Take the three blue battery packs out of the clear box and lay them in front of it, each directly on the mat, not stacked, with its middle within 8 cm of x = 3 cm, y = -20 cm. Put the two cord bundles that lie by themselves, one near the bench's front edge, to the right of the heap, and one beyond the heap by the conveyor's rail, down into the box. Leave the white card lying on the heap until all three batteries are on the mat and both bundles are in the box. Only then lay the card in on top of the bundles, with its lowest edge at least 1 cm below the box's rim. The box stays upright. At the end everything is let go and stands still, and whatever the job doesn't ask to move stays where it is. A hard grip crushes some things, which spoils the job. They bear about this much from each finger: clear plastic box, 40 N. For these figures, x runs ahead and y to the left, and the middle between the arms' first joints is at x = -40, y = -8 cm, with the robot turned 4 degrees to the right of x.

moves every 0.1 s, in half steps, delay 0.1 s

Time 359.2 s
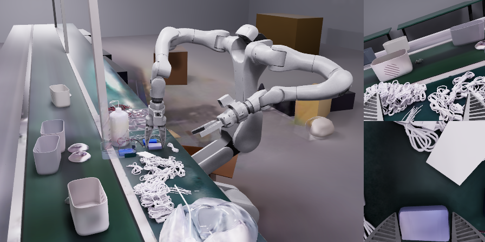C521 R463705705493600504401493484074e480584768 L512659634412535468478530593119e663599634

hold
hold
hold
R500498500500498500514
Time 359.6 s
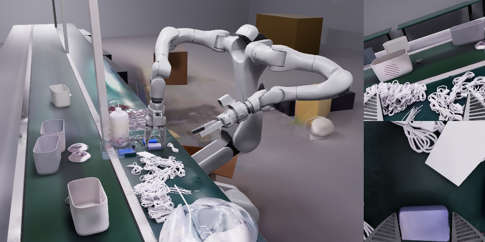C521 R463705705493600504401493484074e480583768 L512659634412535468478530593119e663599634

R500496500500498500513
R521466505492494497510
R541438510487490493500e495438562
R555442513486490491486e499442568
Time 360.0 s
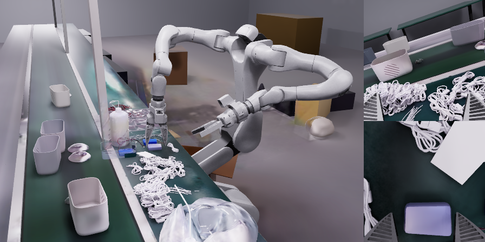C521 R466701706494600501402495482084e480581772 L512659634412535468478530593119e663599634

R552462514487490493486
R550478515489492494494
R532486511493496495500
R526494509495496496471
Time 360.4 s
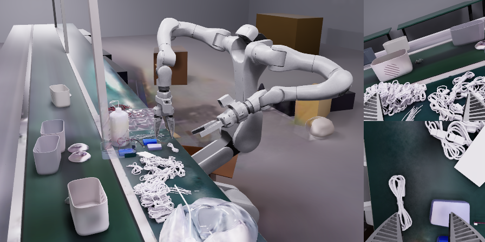C521 R476694708499600493403498476069e480574783 L512659634412535468478530593119e663599634

R529502508495496496471
R525504507496496499489
R520502505496496499500
R520502505
